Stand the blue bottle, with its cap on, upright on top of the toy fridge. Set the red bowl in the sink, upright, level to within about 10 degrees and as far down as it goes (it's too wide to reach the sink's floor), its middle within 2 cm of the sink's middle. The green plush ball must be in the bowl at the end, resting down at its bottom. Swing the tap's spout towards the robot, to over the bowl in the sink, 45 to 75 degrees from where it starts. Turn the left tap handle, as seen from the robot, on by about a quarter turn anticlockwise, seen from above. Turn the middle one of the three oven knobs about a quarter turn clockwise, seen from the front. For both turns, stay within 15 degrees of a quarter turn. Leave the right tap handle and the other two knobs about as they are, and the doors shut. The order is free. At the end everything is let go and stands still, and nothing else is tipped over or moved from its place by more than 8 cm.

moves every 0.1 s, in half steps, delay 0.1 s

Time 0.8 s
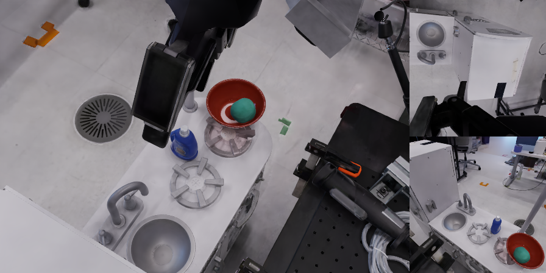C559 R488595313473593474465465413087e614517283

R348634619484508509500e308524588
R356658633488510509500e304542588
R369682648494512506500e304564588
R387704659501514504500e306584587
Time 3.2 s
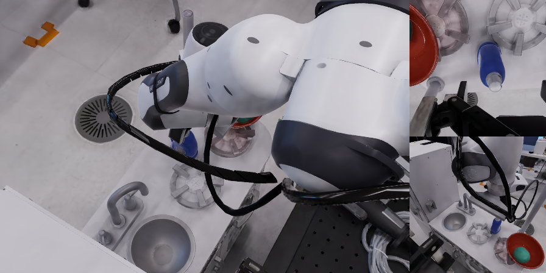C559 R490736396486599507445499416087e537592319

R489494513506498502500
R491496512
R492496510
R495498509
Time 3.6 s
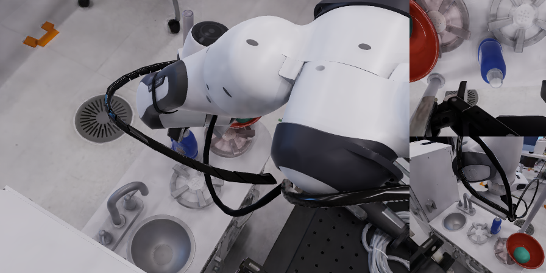C559 R489735397486599508445499416087e537592319

R498500506
R499502504
hold
hold
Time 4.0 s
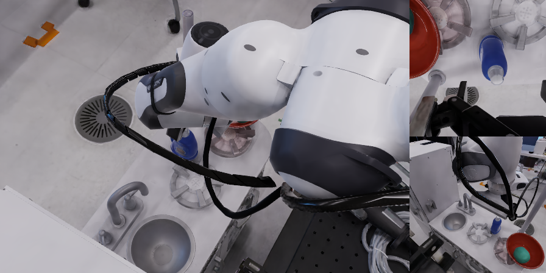C559 R488735398486598510446500416087e536593319

hold
hold
hold
R499522502500496500486
R496544505500492500486
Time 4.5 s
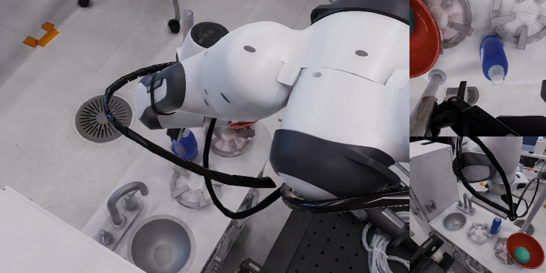C559 R488735398486598510446500416084e536594319

R493564508500492500483
R490578509499494502493
R489582513499498502489
R486578514499500504495
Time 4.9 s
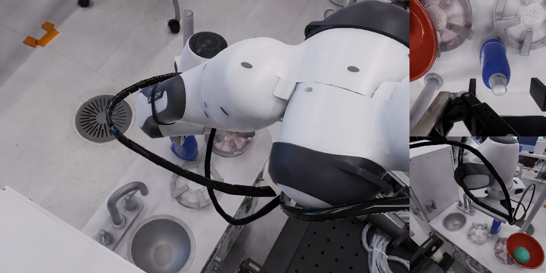C559 R488744398487599510450502414066e537601319

R482570515499502504495
R480562514496504505500
R481552512496504505500
R483546511497504503500
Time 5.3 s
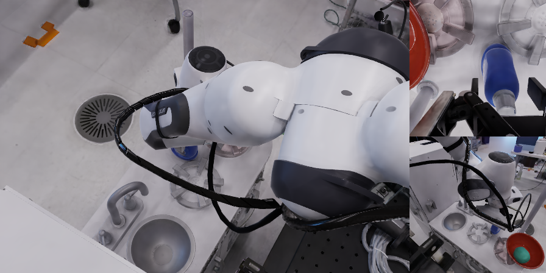C559 R487753399486598510451502413061e538611320

R486532508497504503500
R490520505495504502500
R494510506496506501500
R495502507496506501500
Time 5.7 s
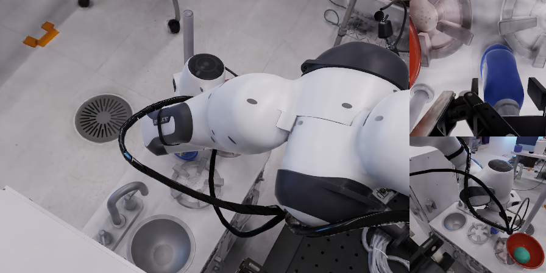C559 R486757399485598511451502413061e540616321

R498500506496506501500e510498519
R501500504496504501500
R501502503496504501500
hold
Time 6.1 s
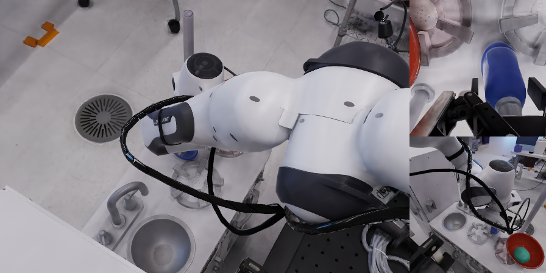C559 R486758400485598510450501414061e540617322

hold
R498498493
R496498492
R498498493
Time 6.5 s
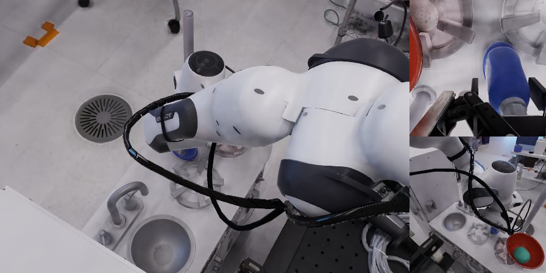C559 R485758400484598509449500414061e541617324

R501496498
R503496499
R503496499
R503496499501500498460
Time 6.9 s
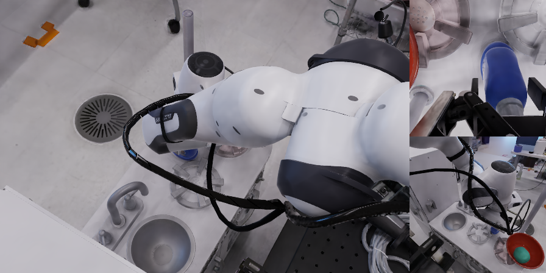C559 R485758400484598509449500414061e541617324

R503496499501500498460
R504496499501500498460
R504498499501500498460
R505498498499500497460
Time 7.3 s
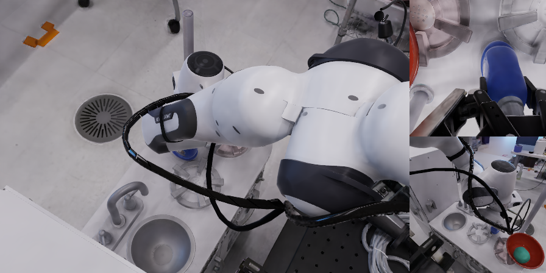C559 R485758400484598509449500414043e541617324

R505498498501500498460
R504498499501500498460
hold
hold
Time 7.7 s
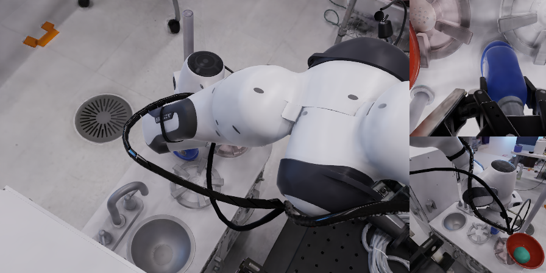C559 R485758400485598509449500414043e541616324

hold
hold
R500474500
R500448500
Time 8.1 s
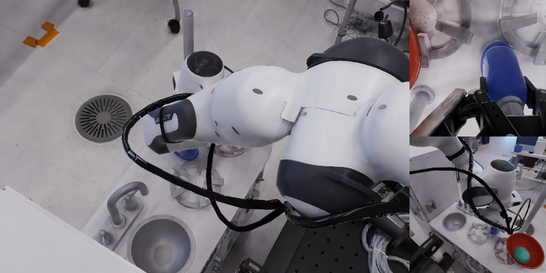C559 R486757400485598509449501414043e540614323

R498406499
R499374497
R497354484
R496346469496496501490
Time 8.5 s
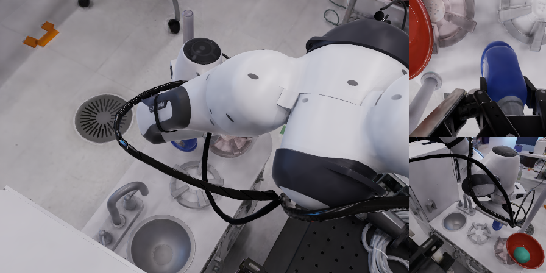C559 R484743402485598512448502415043e538603321

R490348439494488500490
R483350417494482500490
R476356397496478501490
R470360389496476499490
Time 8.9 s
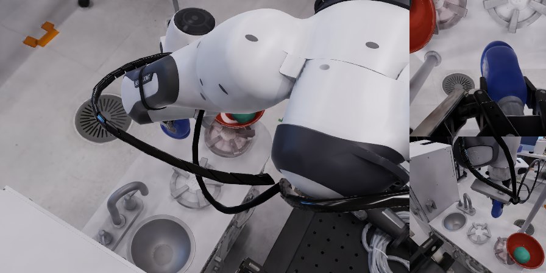C559 R479721395484598510451501413043e536583314

R469362387496474499490
R468364388496474499490
R469362393496476499490
R467362397498478499490
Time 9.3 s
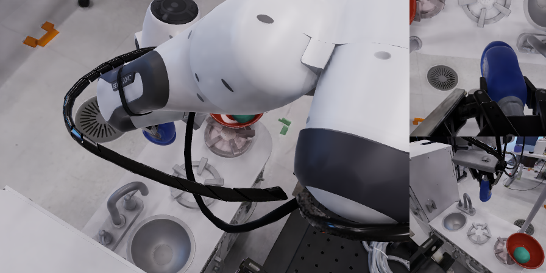C559 R472702378484598508462501407043e538566302

R464362400498480499490
R460362400497480501490
R457362401497480501490
R457362403497480501490
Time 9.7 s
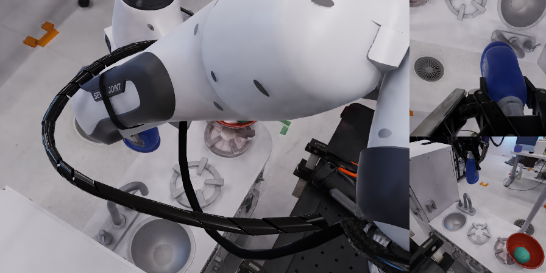C559 R466682363484599506472501404043e543552292

R453364400499480502490
R450368397499480502490
R447378387499480502490
R444390379499480502490
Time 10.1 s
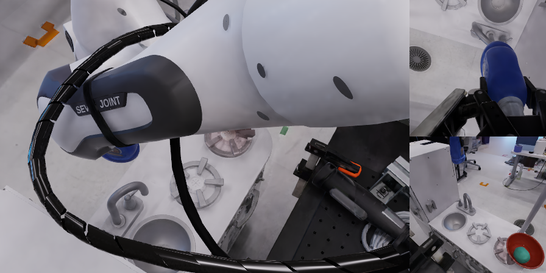C559 R459664347484599503481500402043e551542283

R441410370499486502490
R437428362501492503490
R437454358
R434474355
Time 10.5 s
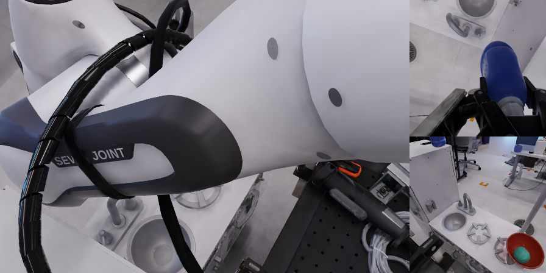C559 R451653325483599502486499401043e557537276

R435488363
R433496375
R432512405
R431532428
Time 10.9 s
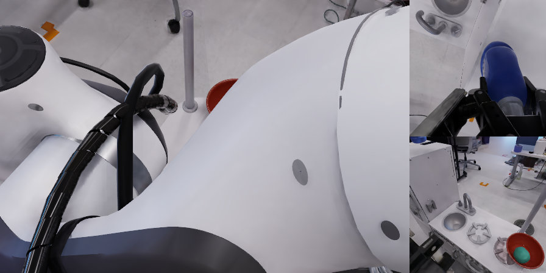C559 R447653305483599501487499401043e558537270

R437538458
R441538476
R444524490
R448510496502498507490
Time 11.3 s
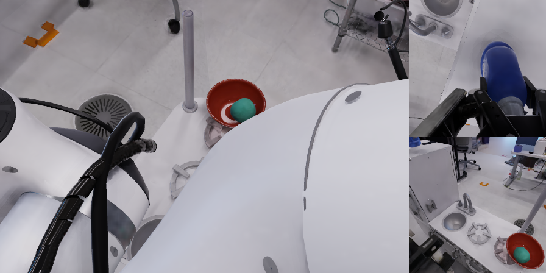C559 R444659297486599502487501401043e555540266

R449500499500498506490
R454494498499500508490
R456494499499500508490
R458496499499500508490
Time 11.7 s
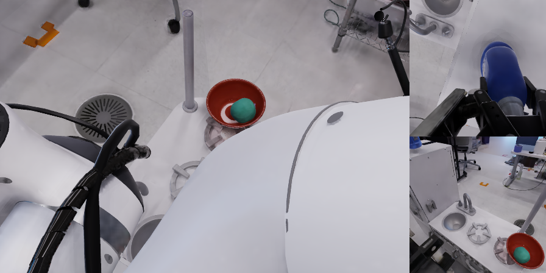C559 R443659297485599503487501401043e554542265

R460498498500498506490
R468500499
R479502499
R490500498
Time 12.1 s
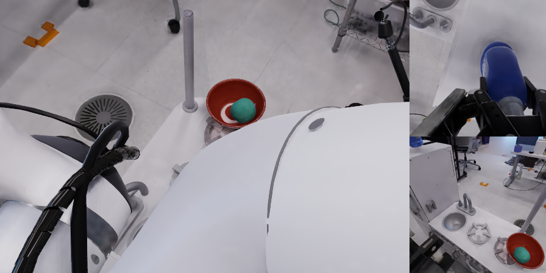C559 R438659296483599503486501401043e552543265

hold
hold
R504496499
R504496499
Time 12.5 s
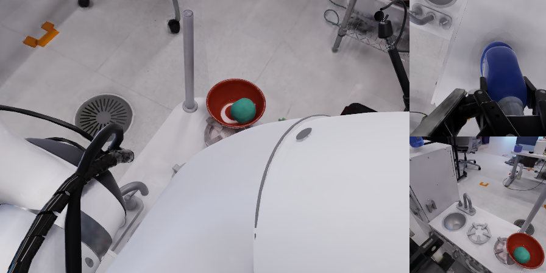C559 R437659296483598503487501401043e551544265

R504496499
R504496499
R504496499
R504496499
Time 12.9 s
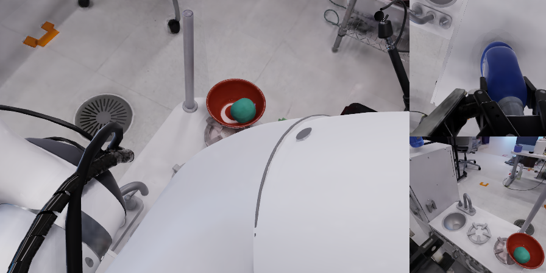C559 R437659296482598503488501401043e551544265

R504498499
R504498499
R504506499
R504514499
R504518499
R504522499
R503522499
R500522500
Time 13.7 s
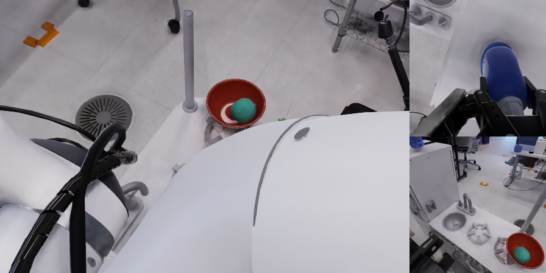C559 R438660296483598502488500401043e551544265

R500520500
R499516502
R497514503500500500528
R497514503500500500528
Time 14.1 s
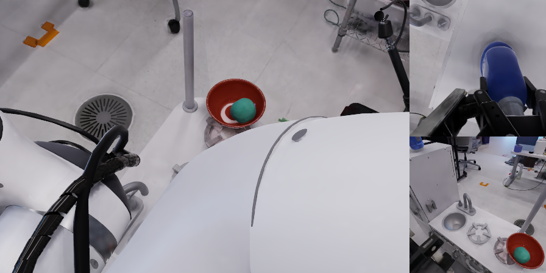C559 R438661296482598502488500401043e551545265

R497514503500500500528
R497512501502502501521
R497512501503500499511
R498510499
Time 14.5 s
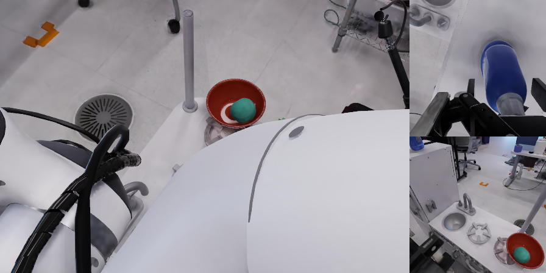C559 R438662296482598502488499401072e551545266

R498506499
R496502501
R496498501
R496496501
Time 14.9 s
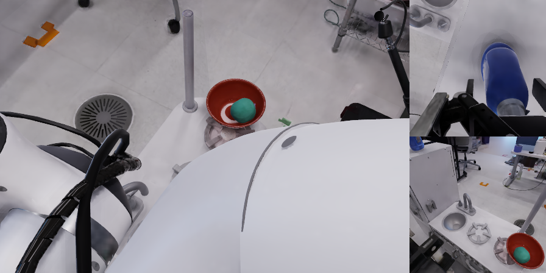C559 R438663296483598502488500401071e550545265

R496496501
hold
hold
hold
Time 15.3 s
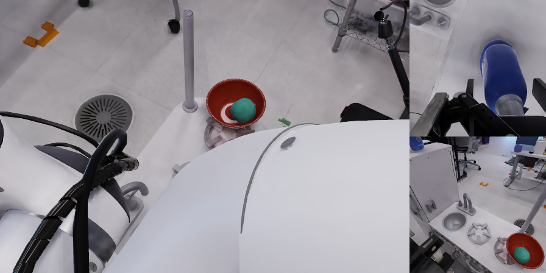C559 R438663296482598502488500401071e550546265

R504502501
R504500501
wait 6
R507472498
R511444498
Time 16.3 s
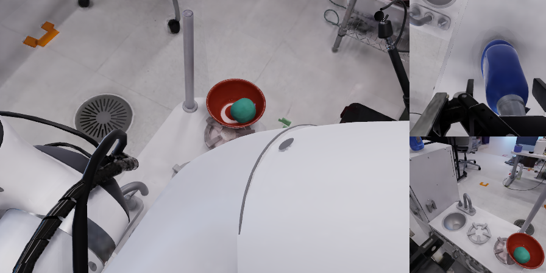C559 R438663297483598503487500401071e551545265

R520402497
R529370491
R551368512493508502500
R571380534489516502500
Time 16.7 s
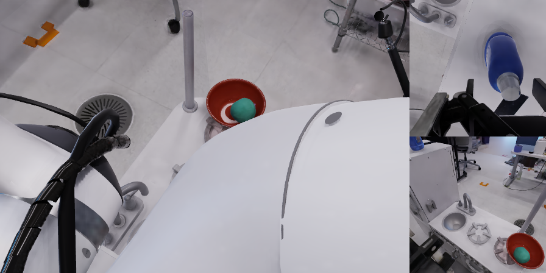C559 R438648298482598505486503401071e555540266

R599428574484526503500
R618470603480534501500
R628502617478540503500
R626516621477542504500
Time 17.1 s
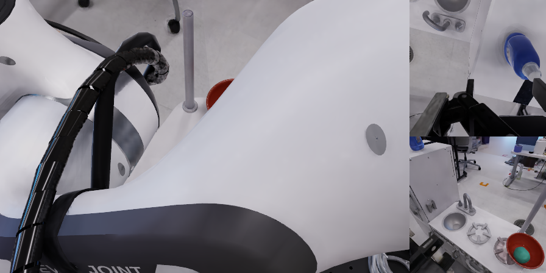C559 R450639314483599503470497405071e564532272

R617526617478544509500
R608532614476544513500
R599544608480540514500
R594552609483534513500
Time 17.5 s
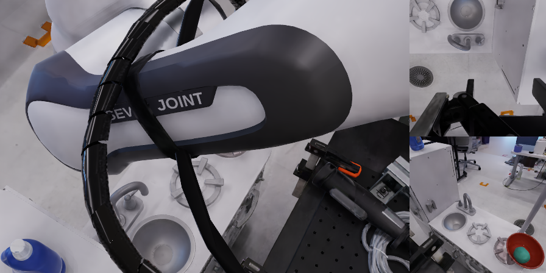C559 R467644336482598498448489416071e568528280

R588564609485528512493
R584574609488524510493
R578586614490522511491
R573598616494522511500
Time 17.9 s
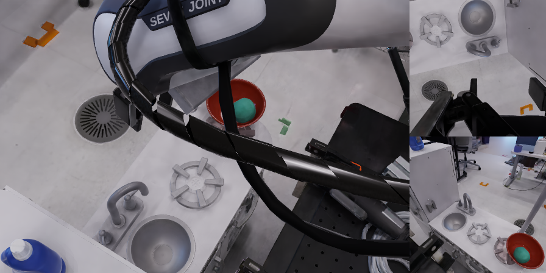C559 R481654353479597493435480427063e566530287

R572606618495522507493
R571610620496520505500
R566608622496520505493
R561608624495520507500
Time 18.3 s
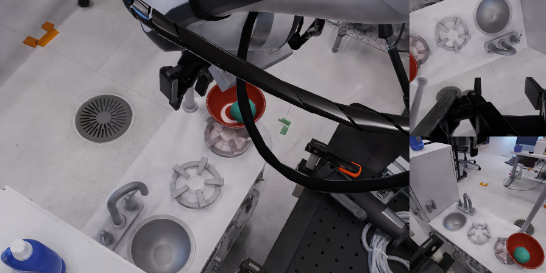C559 R494668371476597492426477437055e559536296

R561608624495522507493
R561608624494522506500
R561608624494520506493
R560608626493520508500
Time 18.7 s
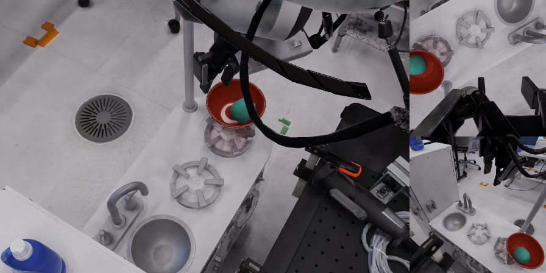C559 R505681387474596492419474447047e552545306

R560610626493520508492
R560610628493522508500
R560612628493522508494
R559614630493522508500
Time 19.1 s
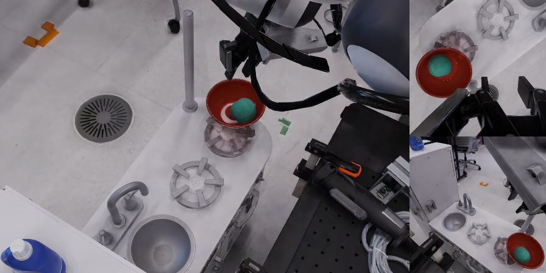C559 R518697407472596491413471461039e550561323

R559620624493524508493
R559626619493526508500
R552630602495520507500
R547632587497514508500
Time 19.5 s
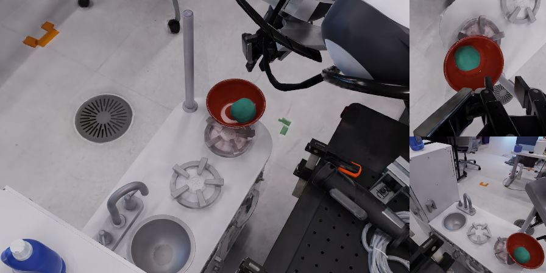C559 R530713424470595490409469471031e553577337

R540638566500508506500
R537640552500506506500
R531630539502504507500
R526620535504502508500
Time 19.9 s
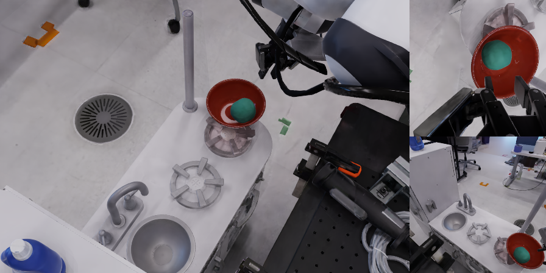C559 R538732430470595489409468475031e558594346

R516586531504502508500
R506556530506500506500
R499528527506502506500
R492512523506502506500
